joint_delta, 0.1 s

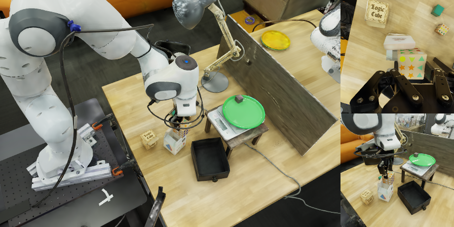R joints 12 5 -26 -146 4 150 51, 437 -115 179, -1 0 -100, 94 35 -1, 55. Camera 110 -613 1103, 27 50 -82, 88 -48 0

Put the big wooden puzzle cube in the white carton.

R516505513480502525531461
